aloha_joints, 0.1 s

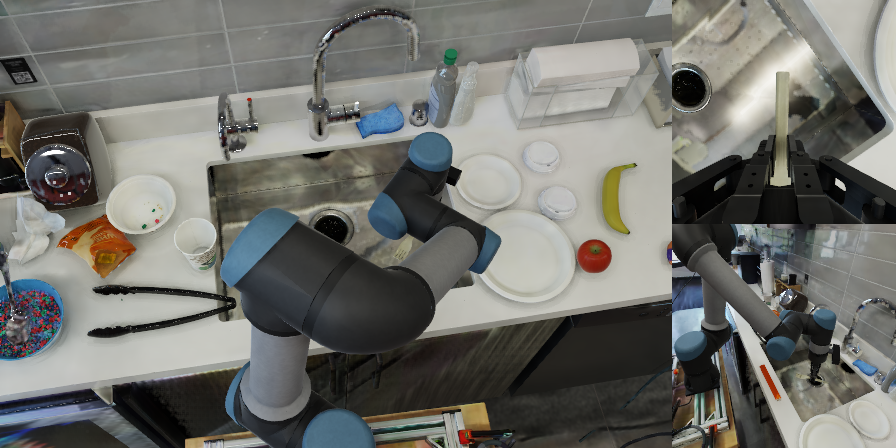R joints -221 -79 120 -132 -90 -4, 449 -215 263, 0 0 -100, -60 -80 0, 10. Camera -210 31 1531, 48 -6 -88, -12 -99 0
[-3.858, -1.372, 2.092, -2.296, -1.572, -0.070, 0.12]

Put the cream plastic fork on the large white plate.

[-3.987, -1.330, 2.040, -2.280, -1.574, -0.273, 0.00]
